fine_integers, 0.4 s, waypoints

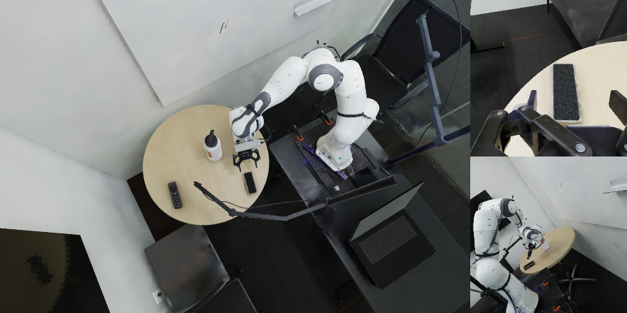R 488 -109 110, 22 78 -58, 96 -27 0, 87. Camera 715 140 1384, -15 -26 -95, -86 50 0
48792,-10939,10999,-19071,-14368,-9770,8701

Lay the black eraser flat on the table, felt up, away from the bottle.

48916,-11023,10831,-19067,-14390,-9762,8720
